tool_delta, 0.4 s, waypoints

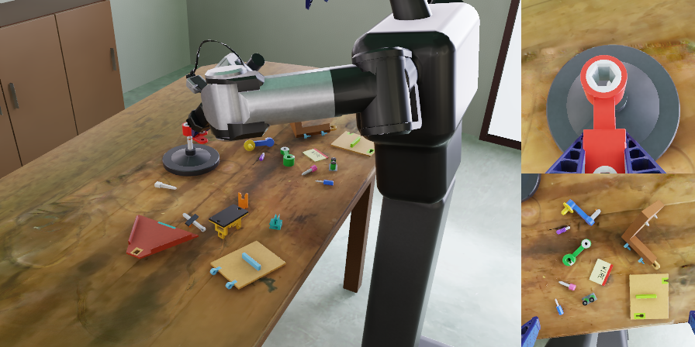R 150 350 1470, -26 95 15, 54 2 84, 103. L -170 668 1330, -47 71 52, 74 0 67, 26. Camera 788, 0 51 86, 100 0 0

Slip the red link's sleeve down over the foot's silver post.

R500500500500500500500 L503508508500501501474
